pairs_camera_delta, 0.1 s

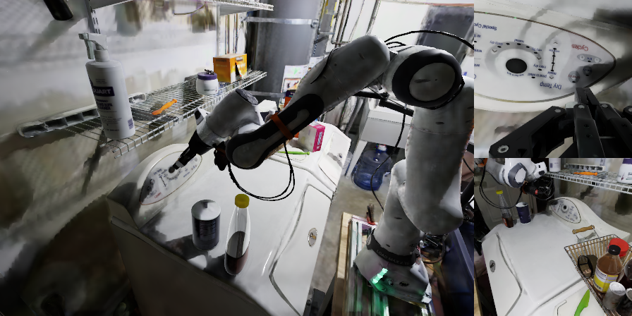R -202 24 776, -68 54 50, -22 50 -84, 0. Camera 619, 5 -85 -52

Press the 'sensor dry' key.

position x=-23 y=+10 z=+12 rotation rx=+0.1 ry=+0.0 rz=+1.1 grip=-1
